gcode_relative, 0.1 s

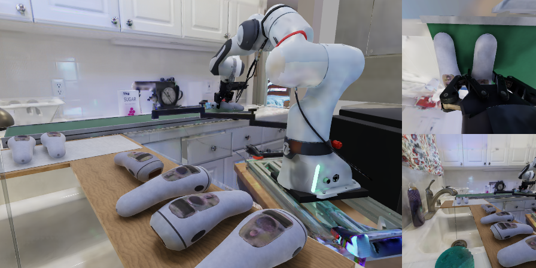R 26 -852 72, 8 -32 -95, 89 46 -8, 59. Camera 400 591 237, -16 -96 -22, -99 17 0

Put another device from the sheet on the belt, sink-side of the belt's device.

G91 G1 X0.0 Y0.0 Z0.0 A-0.1 B0.0 C0.0 S76.4
